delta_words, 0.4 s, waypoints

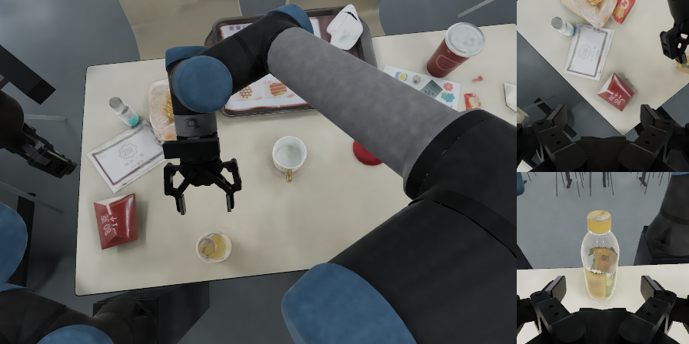R -110 658 80, 5 54 -84, -100 0 -7, 85. L -327 484 150, -2 100 -1, 79 1 -61, 85. Camera 802, -1 97 23, 100 1 0

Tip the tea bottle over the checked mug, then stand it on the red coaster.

R right 4 down 9 near 13 tipaway 0 L right 0
